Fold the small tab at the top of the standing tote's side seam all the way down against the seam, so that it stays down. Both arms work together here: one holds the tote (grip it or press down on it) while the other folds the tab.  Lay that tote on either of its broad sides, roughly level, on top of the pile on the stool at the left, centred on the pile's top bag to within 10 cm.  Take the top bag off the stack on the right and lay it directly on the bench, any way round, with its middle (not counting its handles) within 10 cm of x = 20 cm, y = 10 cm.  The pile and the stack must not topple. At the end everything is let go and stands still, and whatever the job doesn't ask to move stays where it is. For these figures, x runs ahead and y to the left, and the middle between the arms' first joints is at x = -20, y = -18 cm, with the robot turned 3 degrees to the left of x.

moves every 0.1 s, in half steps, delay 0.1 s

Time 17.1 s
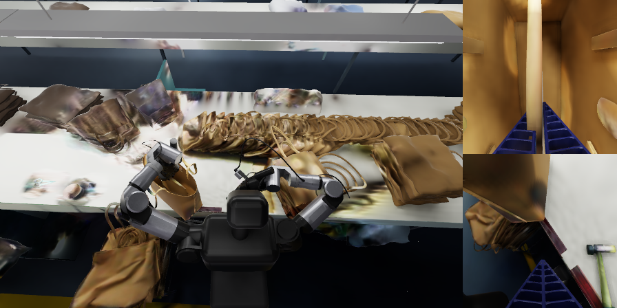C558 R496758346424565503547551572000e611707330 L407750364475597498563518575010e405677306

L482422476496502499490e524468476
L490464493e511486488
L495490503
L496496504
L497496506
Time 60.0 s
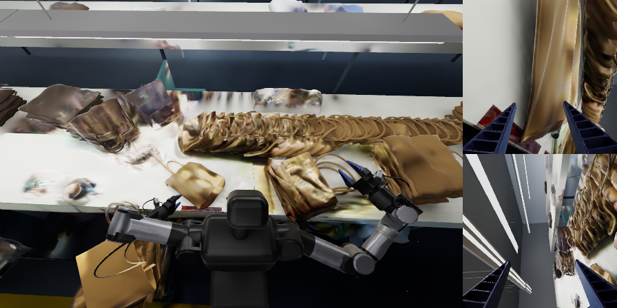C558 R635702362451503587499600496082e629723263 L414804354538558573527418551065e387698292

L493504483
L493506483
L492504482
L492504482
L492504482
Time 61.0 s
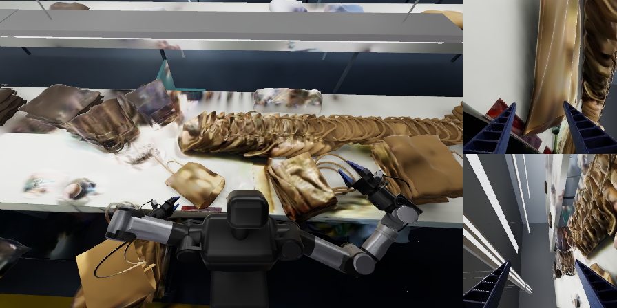C558 R635702362451503587499600496082e629723263 L412802351538558573527418551065e388696292

L497508489
L497506489
L497506489
L497504495
L498502496
L499502499
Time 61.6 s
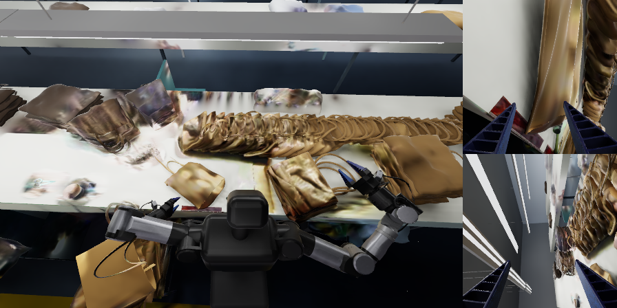C558 R635702362451503587499600496082e629723263 L412803349537558572527419552065e388696292

hold
hold
hold
hold
hold
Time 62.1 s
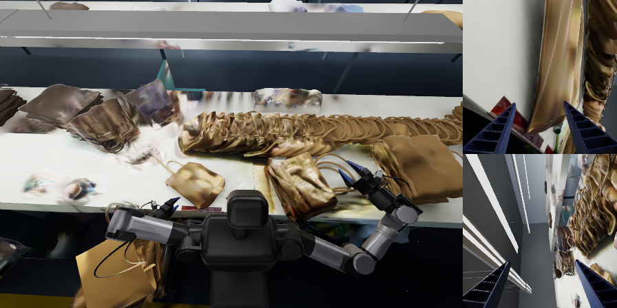C558 R635702362451503587499600496082e629723263 L412803349537559572527419552065e388696292

hold
hold
hold
hold
hold
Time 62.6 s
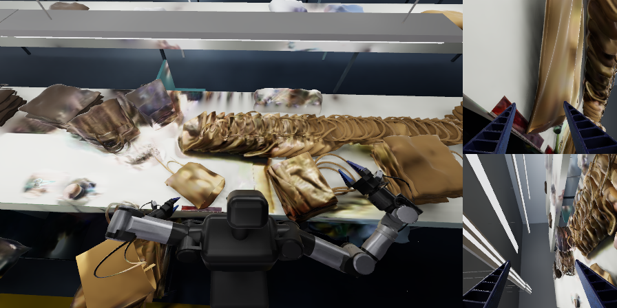C558 R635702362451503587499600496082e629723263 L412803349537559572527419552065e388696292

hold
hold
hold
hold
hold
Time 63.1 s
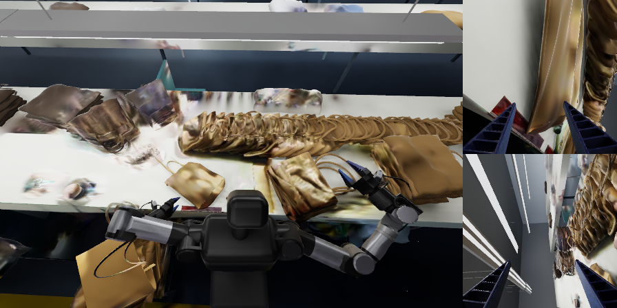C558 R635702362451503587499600496082e629723263 L412803349537559572527419552065e388696292

done
